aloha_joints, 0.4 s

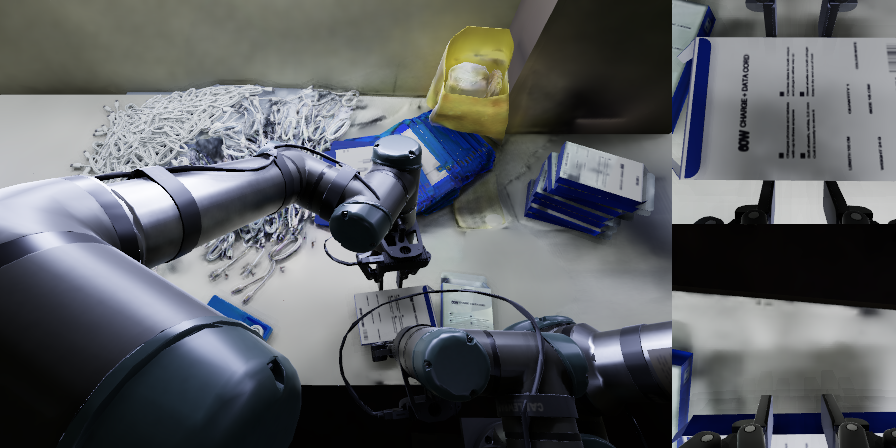R joints -1 -57 -161 -51 76 261, 200 -120 36, 22 2 -98, -13 99 0, 35. L joints -120 -113 -108 -65 77 144, 324 -104 35, -37 -4 -93, -13 99 0, 35. Camera 69 -1 768, 47 1 -88, 1 -100 -1
[-2.086, -1.966, -1.893, -1.133, 1.348, 2.522, 0.40, -0.019, -0.988, -2.811, -0.897, 1.322, 4.559, 0.40]

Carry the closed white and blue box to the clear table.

[-2.074, -1.950, -1.916, -1.134, 1.354, 2.547, 0.40, -0.031, -1.067, -2.789, -0.833, 1.320, 4.560, 0.40]
